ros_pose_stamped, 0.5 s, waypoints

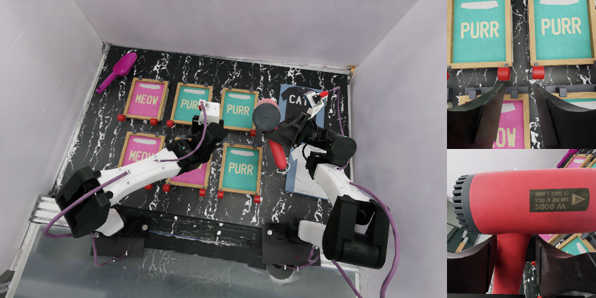R 285 -170 260, 32 94 9, 55 -11 -83, 54. L 343 13 109, 82 -7 -56, -10 -99 -3, 47. Camera 38 -43 856, 30 0 -95, 4 -100 1
right_pose: {position: {x: 0.2852, y: -0.1699, z: 0.2600}, orientation: {x: -0.670, y: -0.090, z: -0.325, w: 0.662}}
right_gripper: {position: 0.0535}
left_pose: {position: {x: 0.3431, y: 0.0130, z: 0.1085}, orientation: {x: 0.883, y: -0.052, z: 0.467, w: 0.012}}
left_gripper: {position: 0.0473}

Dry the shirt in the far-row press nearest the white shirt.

right_pose: {position: {x: 0.2854, y: -0.1796, z: 0.2589}, orientation: {x: -0.672, y: -0.073, z: -0.331, w: 0.658}}
right_gripper: {position: 0.0345}
left_pose: {position: {x: 0.3612, y: -0.0191, z: 0.0796}, orientation: {x: 0.868, y: -0.034, z: 0.494, w: 0.019}}
left_gripper: {position: 0.0477}
